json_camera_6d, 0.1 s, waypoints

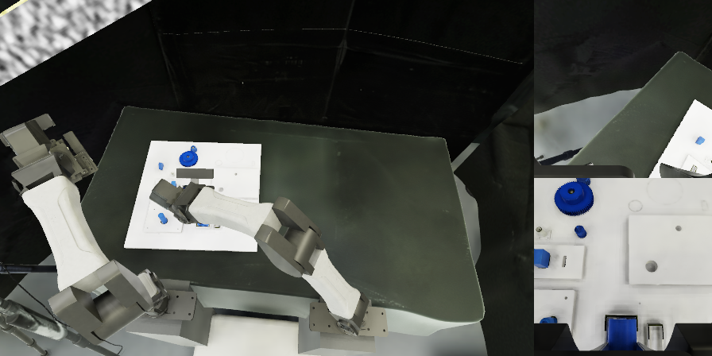R -188 109 923, -1 -7 100, 100 2 1, 28. L -470 -4 762, -46 -16 88, 80 -51 32, 72. Camera 899, 3 -51 -86
{"right": {"position": [-0.188, 0.109, 0.923], "rotation": [0.022, -0.997, -0.071, 1.000, 0.021, 0.012], "gripper": 0.028}, "left": {"position": [-0.470, -0.004, 0.762], "rotation": [-0.397, -0.843, -0.363, 0.797, -0.513, 0.320], "gripper": 0.072}}

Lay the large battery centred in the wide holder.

{"right": {"position": [-0.188, 0.100, 0.916], "rotation": [0.024, -0.992, -0.124, 1.000, 0.021, 0.022], "gripper": 0.018}, "left": {"position": [-0.469, -0.005, 0.762], "rotation": [-0.391, -0.846, -0.361, 0.803, -0.506, 0.316], "gripper": 0.074}}
